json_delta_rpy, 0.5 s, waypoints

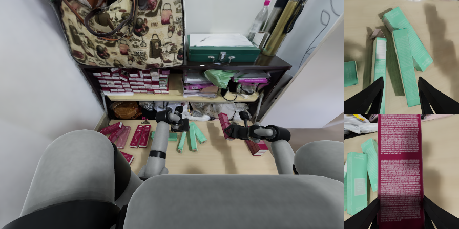R 475 -263 155, 60 32 -74, 4 -93 -37, 44. L 510 -16 142, 38 -46 -80, -22 -89 41, 43. Base. Camera 65 61 718, 70 0 -72, 0 -100 0

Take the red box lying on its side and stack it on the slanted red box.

{"right": {"position": {"x": -9.6, "y": -62.5, "z": 6.4}, "rotation": {"roll": -10.3, "pitch": 2.9, "yaw": -0.6}, "grip": 0.43}, "left": {"position": {"x": -6.9, "y": 8.6, "z": -11.2}, "rotation": {"roll": 10.7, "pitch": 2.2, "yaw": -1.5}}, "base": {"forward": -0.1, "left": -0.1, "turn_left": 0.0}}
